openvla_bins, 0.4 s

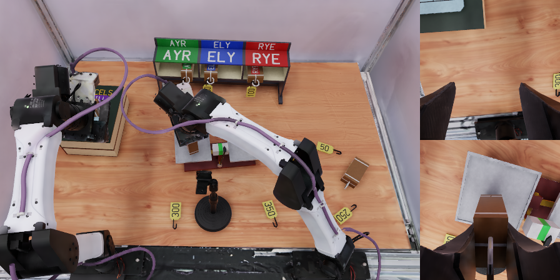R -56 -4 937, -15 6 99, 93 -32 16, 28. L -303 -15 841, 7 0 100, 99 12 -6, 74. Camera 965, 0 -50 -86

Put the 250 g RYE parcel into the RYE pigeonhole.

139 124 113 126 128 127 41 128 128 128 128 128 128 206
